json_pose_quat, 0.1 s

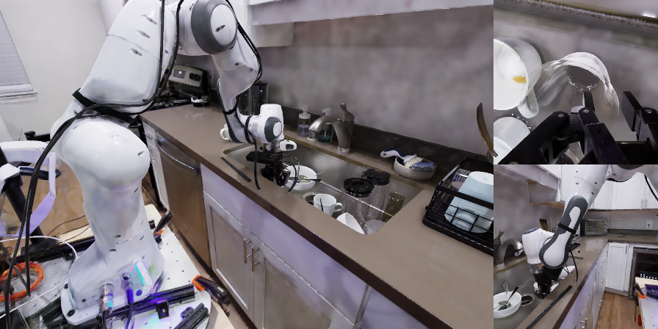R 564 92 -88, -4 -17 -98, -20 97 -16, 34. Camera -20 -506 458, 53 72 -46, 80 -60 -2
{"arm": {"position": [0.564, 0.092, -0.088], "rotation": [0.031, 0.100, -0.991, 0.085], "gripper": 0.034}}

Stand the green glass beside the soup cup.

{"arm": {"position": [0.562, 0.094, -0.089], "rotation": [0.032, 0.101, -0.991, 0.082]}}
